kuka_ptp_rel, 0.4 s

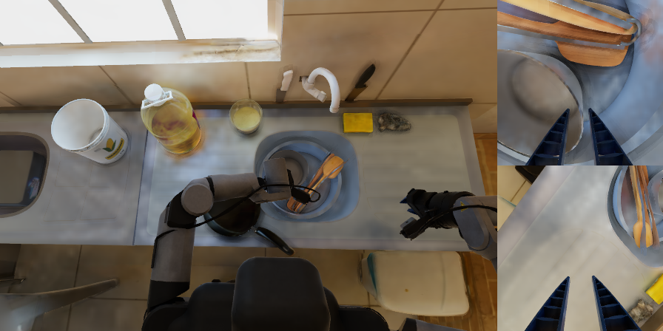R joints -92 -120 92 -107 64 -67 -40, 308 -437 110, 18 17 -97, 70 67 24, 30. L joints -97 20 -96 -75 -94 -59 -54, 409 -50 -67, 17 -8 -98, -88 43 -19, 25. Camera 150 -15 1054, 29 7 -95, 2 -100 -7

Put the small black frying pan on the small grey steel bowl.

R: GRIP(30.0)
L: PTP_REL {A1 -0.48, A2 0.70, A3 0.28, A4 -1.08, A5 0.18, A6 -0.37, A7 -0.22}
L: GRIP(28.3)
